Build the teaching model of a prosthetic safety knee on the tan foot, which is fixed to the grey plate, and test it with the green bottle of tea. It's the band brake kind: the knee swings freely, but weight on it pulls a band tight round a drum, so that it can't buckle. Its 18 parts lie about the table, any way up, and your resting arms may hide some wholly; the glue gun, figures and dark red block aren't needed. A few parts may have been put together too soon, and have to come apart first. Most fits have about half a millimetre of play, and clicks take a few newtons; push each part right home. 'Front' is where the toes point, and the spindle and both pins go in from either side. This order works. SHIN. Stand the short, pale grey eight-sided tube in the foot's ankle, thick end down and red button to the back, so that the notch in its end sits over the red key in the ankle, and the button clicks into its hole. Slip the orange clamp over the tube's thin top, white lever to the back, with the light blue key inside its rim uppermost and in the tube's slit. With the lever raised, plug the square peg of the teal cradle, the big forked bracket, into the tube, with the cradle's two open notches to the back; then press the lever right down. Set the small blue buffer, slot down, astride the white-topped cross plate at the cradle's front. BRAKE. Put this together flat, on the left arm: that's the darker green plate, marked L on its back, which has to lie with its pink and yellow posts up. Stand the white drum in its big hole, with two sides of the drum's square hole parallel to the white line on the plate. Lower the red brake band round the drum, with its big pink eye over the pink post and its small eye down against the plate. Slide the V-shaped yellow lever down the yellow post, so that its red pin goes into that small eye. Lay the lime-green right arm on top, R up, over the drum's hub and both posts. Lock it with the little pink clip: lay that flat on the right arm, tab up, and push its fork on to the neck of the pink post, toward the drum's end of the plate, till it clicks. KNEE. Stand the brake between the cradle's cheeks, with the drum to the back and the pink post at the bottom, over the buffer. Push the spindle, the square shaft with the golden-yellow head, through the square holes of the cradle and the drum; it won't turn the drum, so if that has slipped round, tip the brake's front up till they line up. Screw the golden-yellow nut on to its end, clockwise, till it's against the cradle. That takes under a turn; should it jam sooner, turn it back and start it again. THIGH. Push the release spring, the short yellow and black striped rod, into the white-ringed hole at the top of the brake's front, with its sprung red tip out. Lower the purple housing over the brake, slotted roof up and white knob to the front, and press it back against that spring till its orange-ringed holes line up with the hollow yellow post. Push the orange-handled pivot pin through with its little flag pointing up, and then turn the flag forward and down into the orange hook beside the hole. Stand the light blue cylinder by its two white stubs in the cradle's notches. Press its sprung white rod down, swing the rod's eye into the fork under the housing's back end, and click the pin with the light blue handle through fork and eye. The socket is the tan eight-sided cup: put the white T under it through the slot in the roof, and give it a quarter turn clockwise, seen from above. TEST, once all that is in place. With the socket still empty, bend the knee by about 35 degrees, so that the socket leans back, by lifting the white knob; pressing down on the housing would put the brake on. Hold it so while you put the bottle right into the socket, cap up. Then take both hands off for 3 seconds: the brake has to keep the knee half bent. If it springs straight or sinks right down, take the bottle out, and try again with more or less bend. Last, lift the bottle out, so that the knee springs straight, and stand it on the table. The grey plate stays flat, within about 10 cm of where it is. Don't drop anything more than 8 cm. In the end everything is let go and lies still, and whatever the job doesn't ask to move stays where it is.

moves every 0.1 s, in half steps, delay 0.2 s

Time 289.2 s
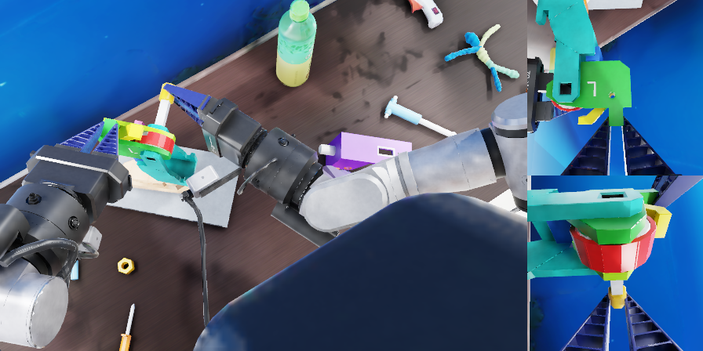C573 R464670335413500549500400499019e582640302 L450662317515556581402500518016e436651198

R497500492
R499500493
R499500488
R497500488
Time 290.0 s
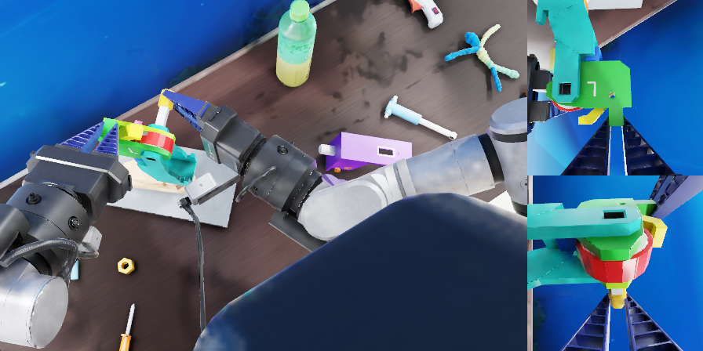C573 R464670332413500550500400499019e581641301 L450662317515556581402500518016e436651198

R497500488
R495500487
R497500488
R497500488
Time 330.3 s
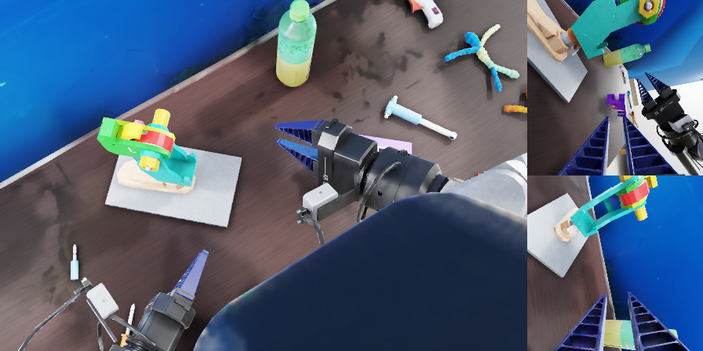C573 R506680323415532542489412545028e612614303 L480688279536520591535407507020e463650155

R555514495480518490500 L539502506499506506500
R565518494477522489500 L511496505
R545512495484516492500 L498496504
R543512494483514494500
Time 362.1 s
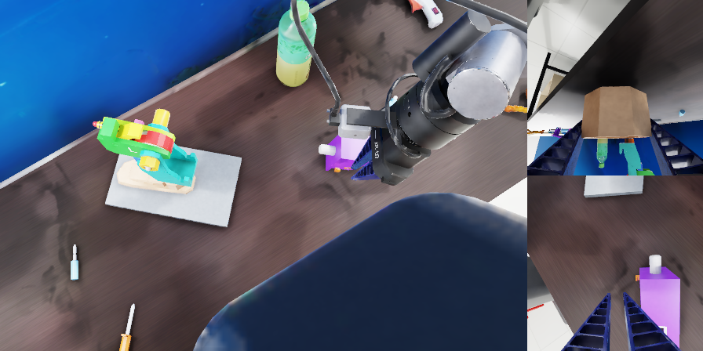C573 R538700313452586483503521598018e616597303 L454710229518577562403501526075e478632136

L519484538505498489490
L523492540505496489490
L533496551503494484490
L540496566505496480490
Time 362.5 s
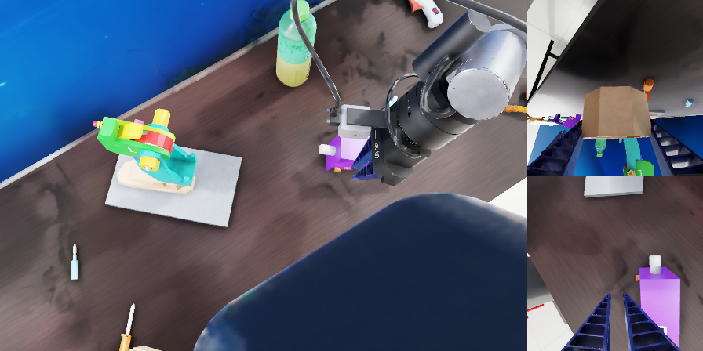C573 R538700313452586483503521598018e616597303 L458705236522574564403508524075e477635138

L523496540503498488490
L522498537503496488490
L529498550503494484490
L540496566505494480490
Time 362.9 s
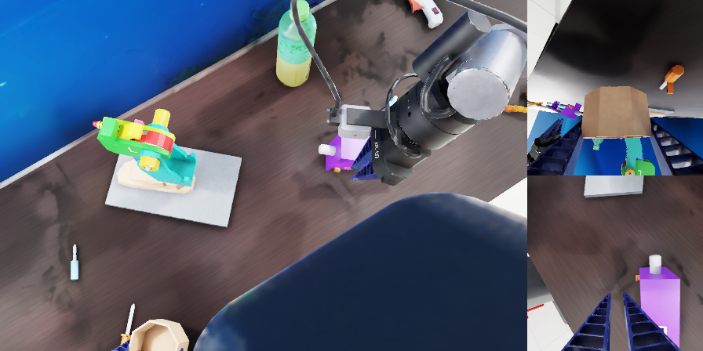C573 R538700313452586483503521598018e616597303 L464704246528569566404518521075e477641143

L524498538503498488490
L524498538503498488490
L529500550503494484490
L540496564505494480490
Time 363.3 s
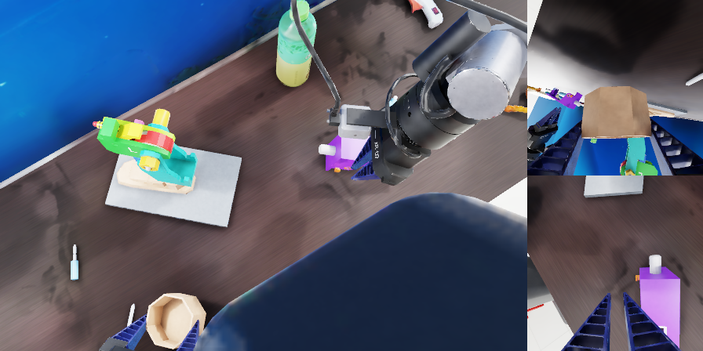C573 R538700313452586483503521598018e616597303 L470703256533564569406528518075e478647149

L524498538502498487490e481512516
L521498539503498488490e475510515
L529500550502494486490
L539496558504494482490
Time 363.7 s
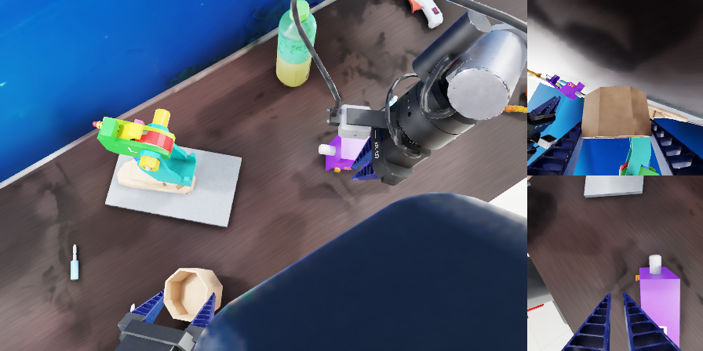C573 R538700313452586483503521598018e616597303 L476702266537559572409538516075e478651155

L523496540503496488490e484512519
L517500530503496490490e472506511
L517502528503498490490
L519500529503498490490
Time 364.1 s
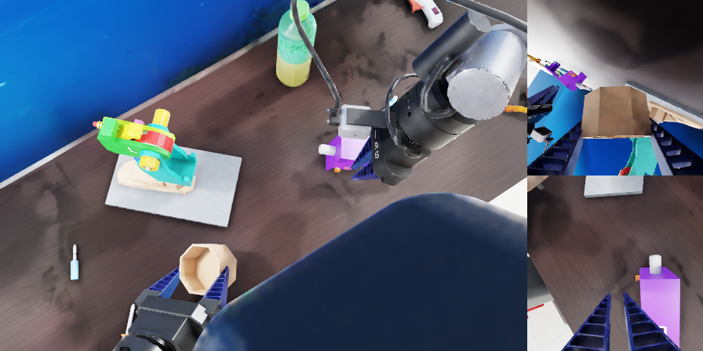C573 R538700313452586483503521598018e616597303 L481702275540554575412546513075e476654160

L513498524502498492490
L511498519501498494490e479502508
L508500515e472500502
L508502511501500498490
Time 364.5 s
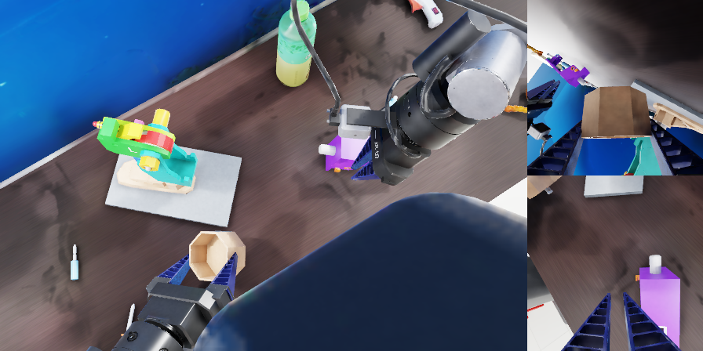C573 R538700313452586483503521598018e616597303 L484701281542550576415552513075e475656163

L506502510502500496490
L504502511500498496490
L506500512
L506500510502498496490e479500503
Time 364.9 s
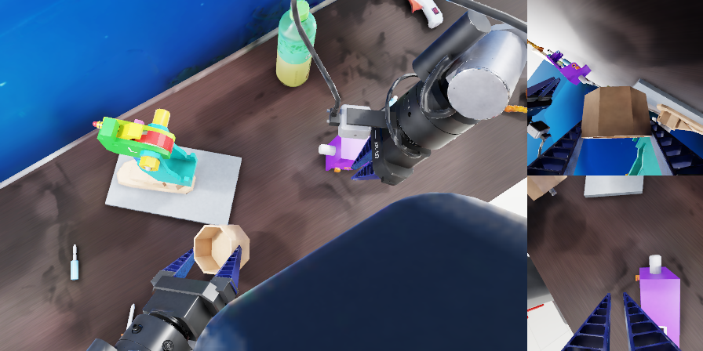C573 R538700313452586483503521598018e616597303 L486701283543548576417554513075e471656164

L503500504e476498500
L499504497
hold
hold
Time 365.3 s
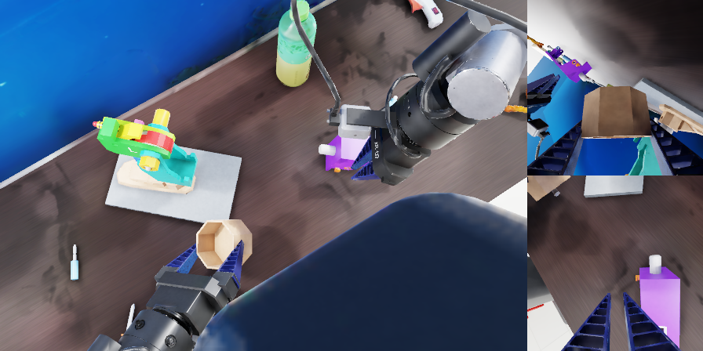C573 R538700313452586483503521598018e616597303 L487701285543547577417555512075e469656165

L505504498499514511490
L512506497501526521490
L513504500504530524490
L514504498502530523490
L512504497502532523490
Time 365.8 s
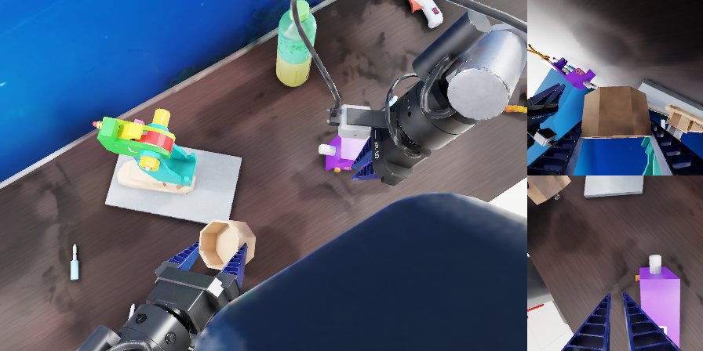C573 R538700313452586483503521598018e616597303 L488702284547550572415547523075e465657167

L512504497502532523490
L512504497502530523490
L513506495504530524490
L514504498505532522490
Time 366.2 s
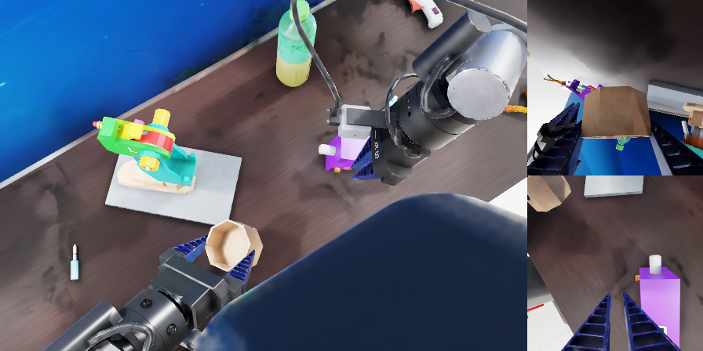C573 R538700313452586483503521598018e616597303 L491703284553558562415533542075e456657173

L514504498502532523490
L512504497502530523490
L512504497502530523490
L512504497504530524490
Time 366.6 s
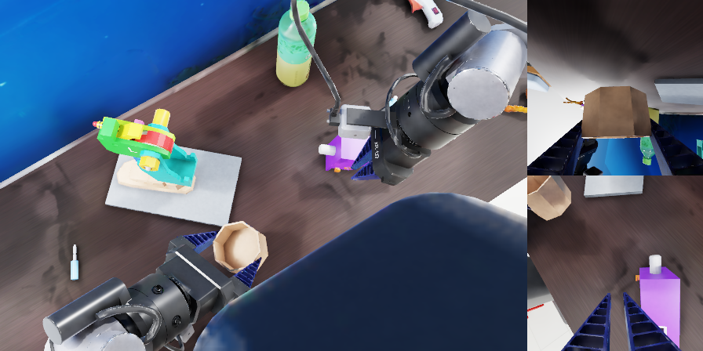C573 R538700313452586483503521598018e616597303 L494704283556565551423518561075e449656180

L512504499504532524490
L512510497503528521490
L507516499502524519490
L506520496500514509490
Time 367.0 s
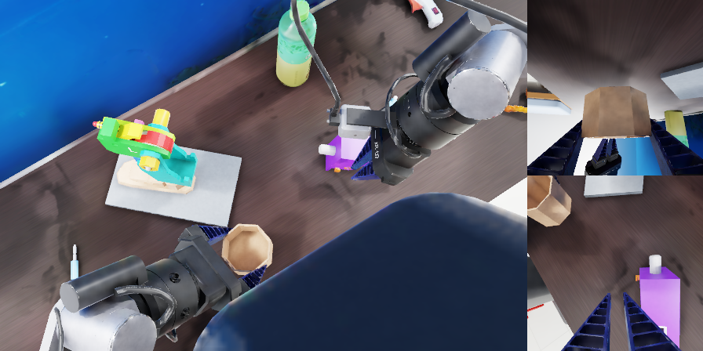C573 R538700313452586483503521598018e616597303 L497705282554573541436505577075e445656187

L502518501500506504490
L502518501
L502514501e513506500
L500512500e512506497
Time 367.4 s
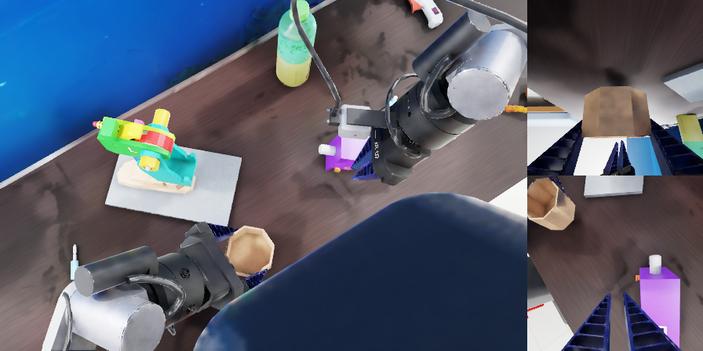C573 R538700313452586483503521598018e616597303 L498708282553577536443500582075e444655191

L500514500
L497514501500500500490
L499508502
hold
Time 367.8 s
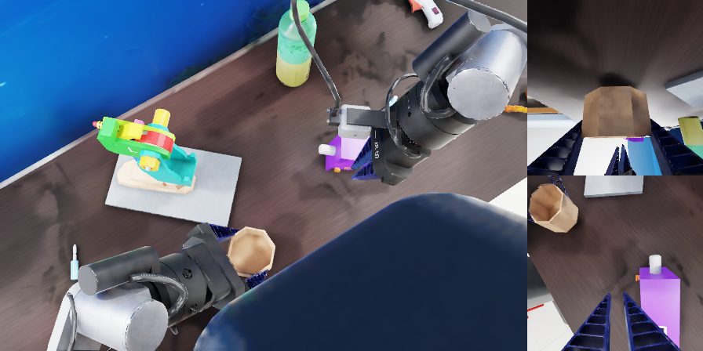C573 R538700313452586483503521598018e616597303 L498711282553577536444500583075e445656191

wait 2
L503500499
L502502501
L500504500
L500506500
L500506500
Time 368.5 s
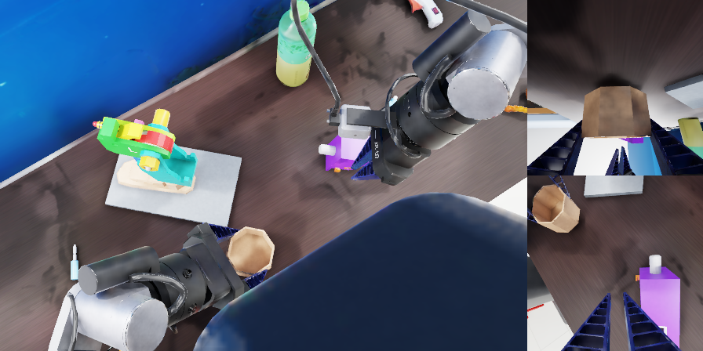C573 R538700313452586483503521598018e616597303 L498712282553577536444500583075e445656191

L501506498
L501504498
L500500500
hold
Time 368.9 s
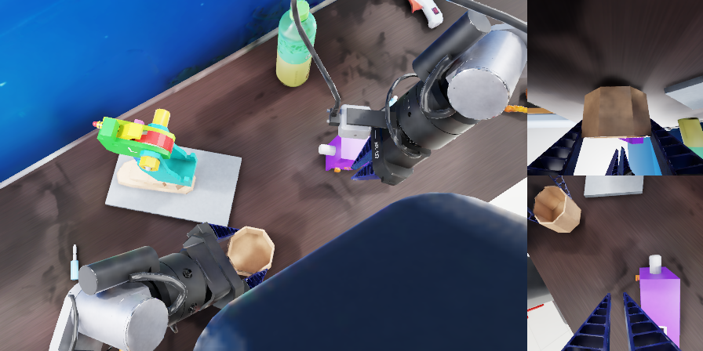C573 R538700313452586483503521598018e616597303 L498712282553577536444500583075e446656191

hold
hold
L500500500500500500520
L500500500500500500520
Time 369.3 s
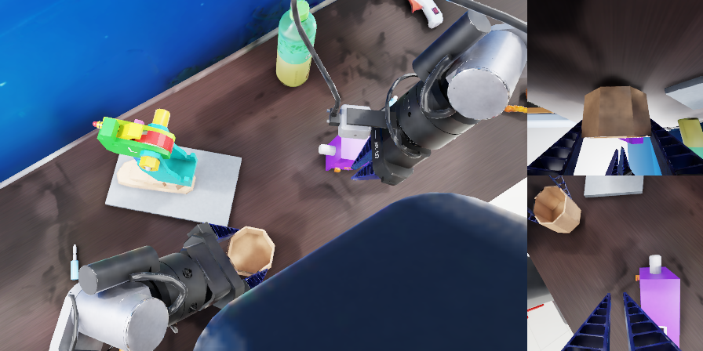C573 R538700313452586483503521598018e616597303 L498712282553577536444500583075e446656191

L500500500500500500518
hold
hold
hold
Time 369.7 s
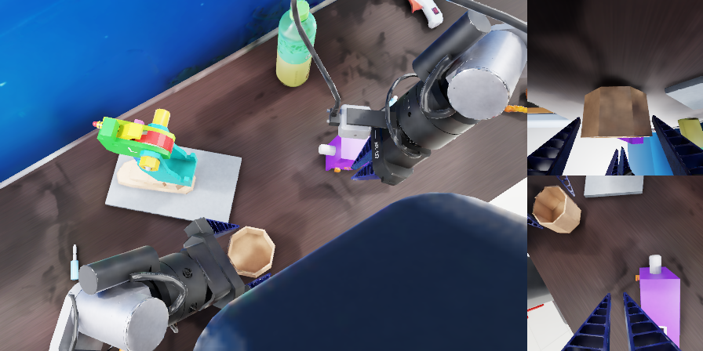C573 R538700313452586483503521598018e616597303 L498712282553577536444500583094e446656192

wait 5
L492490494
L483478490
L477472487
L477470487
L486482491
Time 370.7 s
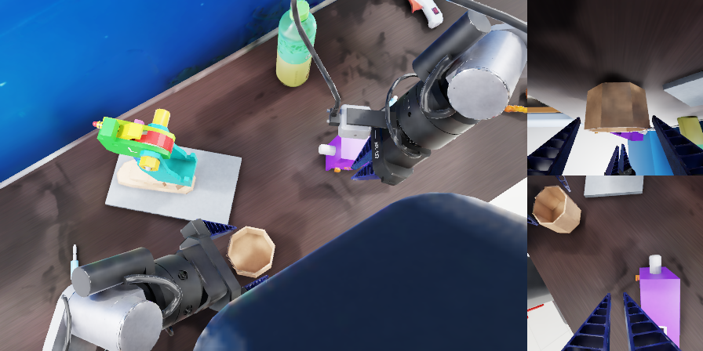C573 R538700313452586483503521598018e616597303 L496710281553577536444500583094e444655190

L492494498
hold
hold
L498500499e500500496
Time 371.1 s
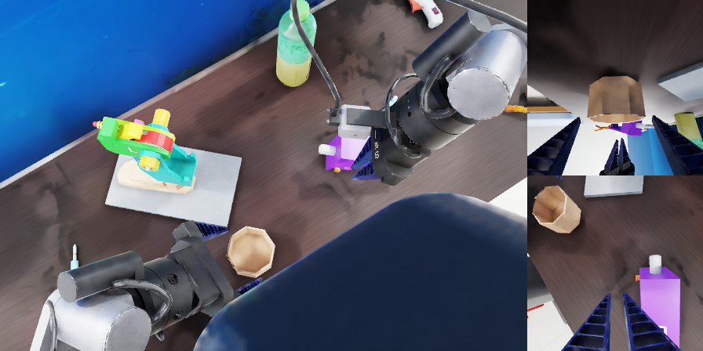C573 R538700313452586483503521598018e616597303 L494707280553577536444500583094e442654189

L498500499504502502500e503500495
L501498498507504503500e506502492
L503496499510506503500e510504489
L506494501513508504500e513506486
L508492502515510505500e516506485
L509490500519512507500e519508483
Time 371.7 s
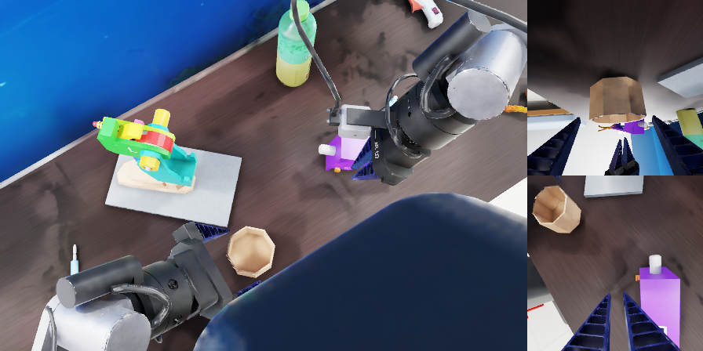C573 R538700313452586483503521598018e616597303 L494707279553576537446496584094e443655187

L504490500521512508500e522508477
L504490500522514510500e525508476
L504488500525514512500e527508475
L503486499527514513500e531506473
